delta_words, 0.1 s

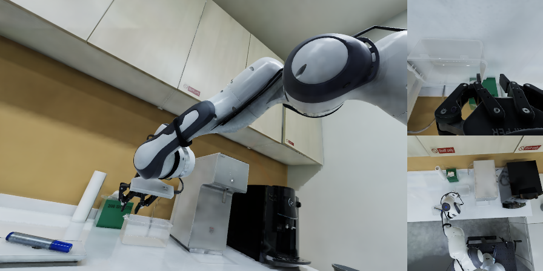R -256 77 660, -32 82 48, -83 0 -56, 45. Camera 182, -8 -37 93, 98 -21 0

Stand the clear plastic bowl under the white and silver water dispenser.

R left 2 down 7 away 4 tipaway 0 close 1
